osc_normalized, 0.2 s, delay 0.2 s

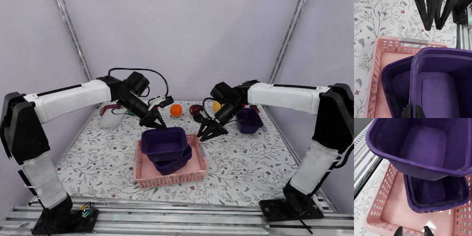R 215 -97 177, -24 71 -67, 94 35 3, 19. L 251 51 211, -11 -70 -70, -97 -7 22, 5. Camera -225 11 638, 78 -3 -63, -5 -100 -2

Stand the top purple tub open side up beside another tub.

[-0.105, 0.002, 0.066, -0.040, -0.056, -0.076, 0.32, 0.000, 0.000, 0.000, 0.000, 0.000, 0.000, 1.00]
